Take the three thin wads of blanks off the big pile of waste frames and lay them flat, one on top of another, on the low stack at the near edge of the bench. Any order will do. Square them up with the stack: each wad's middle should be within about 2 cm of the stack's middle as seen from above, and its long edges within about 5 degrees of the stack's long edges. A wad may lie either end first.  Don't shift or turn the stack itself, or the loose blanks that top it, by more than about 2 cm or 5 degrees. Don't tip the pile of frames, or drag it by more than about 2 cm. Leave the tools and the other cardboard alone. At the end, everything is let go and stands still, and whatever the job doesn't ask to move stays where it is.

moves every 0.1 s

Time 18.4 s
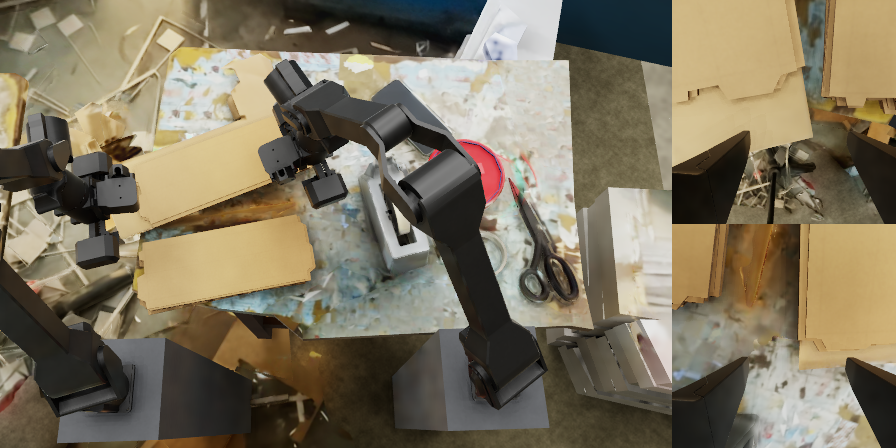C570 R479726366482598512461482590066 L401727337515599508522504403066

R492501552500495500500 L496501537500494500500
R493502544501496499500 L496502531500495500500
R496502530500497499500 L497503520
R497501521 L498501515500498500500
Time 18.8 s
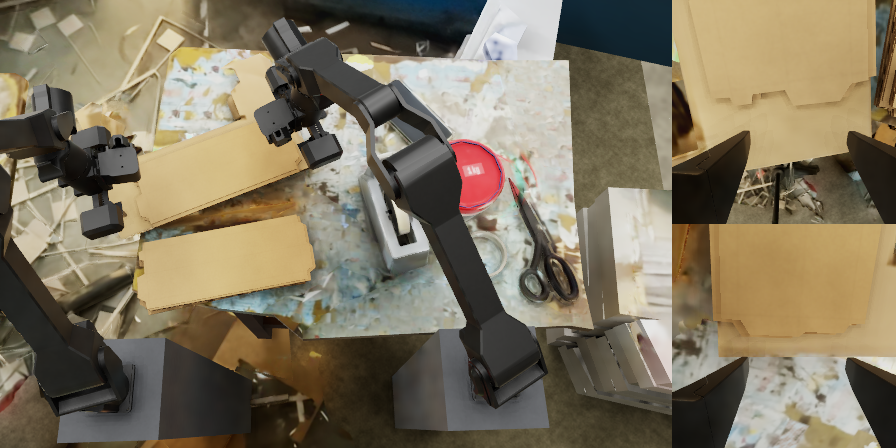C570 R477727382483598510457483588066 L400728348514599508527504404066

R499500509 L499500507
R500500503 L500500503
hold
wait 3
R498504499 L501503500
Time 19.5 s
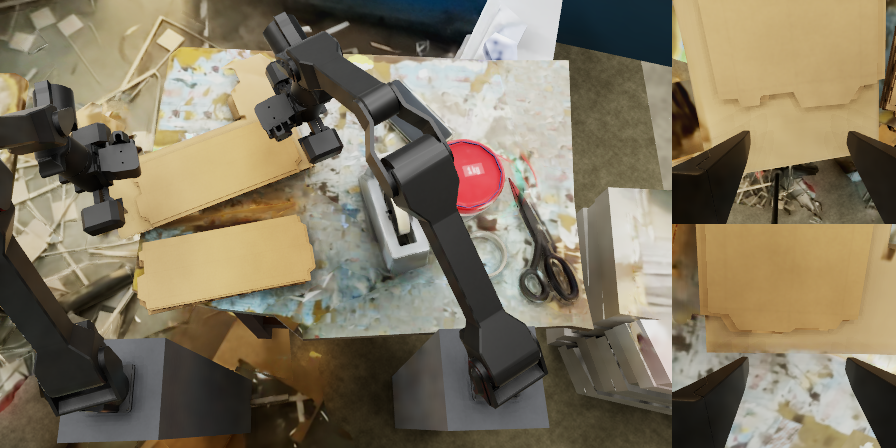C570 R477727383483598510456483588066 L400728350514599508528504404066

R496506499 L502506501
R496512499 L502510501
R496515499500500501500 L502514501
R499514500 L501513501
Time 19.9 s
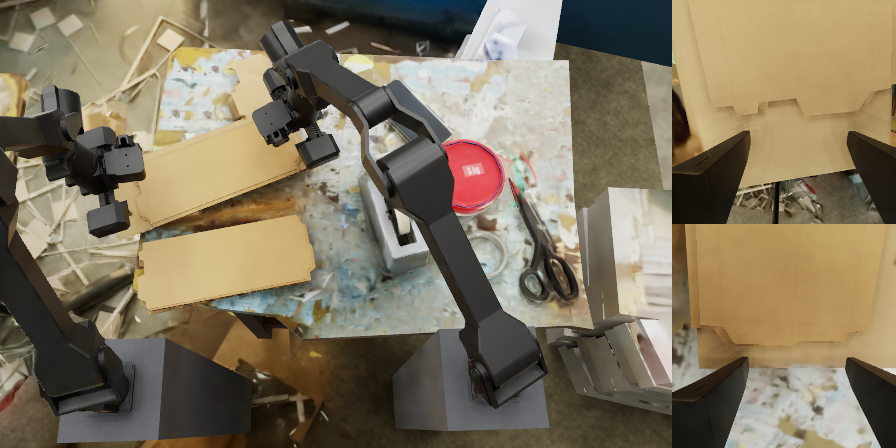C570 R475732383482598510456483588066 L401733350514599508528504404066

R500510500 L501509501
R500505500 L505504502
R499502499 L508501503
R496501498 L511500504
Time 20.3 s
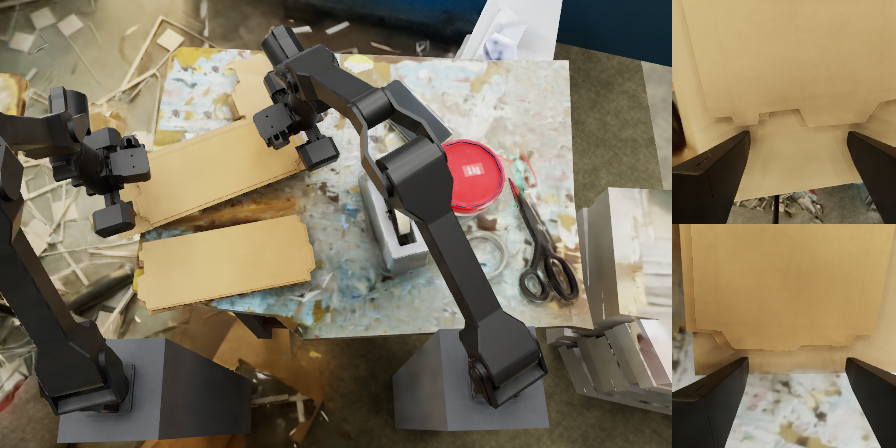C570 R475733383482598510456482588066 L402734351514599508528504404066

R492501496 L512500505
R492499497 L509500504
R494498497 L506500502
R495495497 L505497501
